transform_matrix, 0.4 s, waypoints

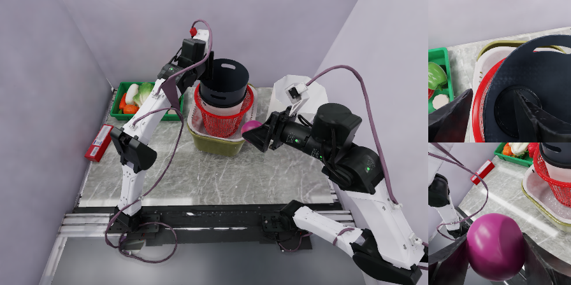R 178 -114 424, 65 72 -25, 58 -68 -45, 61. L 521 30 344, 89 -22 -41, -21 -98 6, 53. Camera -124 6 864, 51 -2 -86, -1 -100 2
right matrix: 0.491 0.584 0.646 0.178 -0.146 -0.676 0.722 -0.114 0.859 -0.449 -0.246 0.424; gripper: 0.061
left matrix: 0.415 -0.212 0.885 0.521 -0.033 -0.975 -0.218 0.030 0.909 0.061 -0.411 0.344; gripper: 0.053

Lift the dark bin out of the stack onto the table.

right matrix: 0.493 0.583 0.645 0.178 -0.144 -0.677 0.722 -0.114 0.858 -0.449 -0.250 0.424; gripper: 0.021
left matrix: 0.406 -0.215 0.888 0.519 -0.024 -0.974 -0.225 0.031 0.914 0.070 -0.400 0.353
